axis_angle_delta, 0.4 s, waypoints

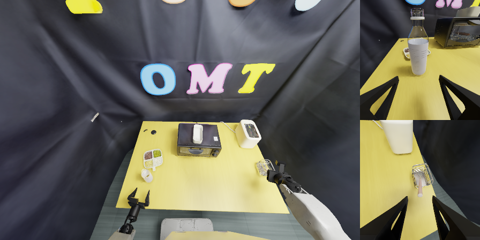R 397 -553 190, 56 -34 -75, -32 -93 18, 54. L 321 322 78, 96 -17 -20, -17 -99 0, 89. Base. Camera 161 59 995, 66 0 -75, 0 -100 0

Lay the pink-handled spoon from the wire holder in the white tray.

right position: -0.4 -0.4 -0.6; rotation: 0.75 -0.64 0.15 0.1; gripper: 5.1
left position: 0.0 0.1 0.0; rotation: 0.97 0.04 0.23 0.1; gripper: 9.0
base: 0.0 0.0 0.0
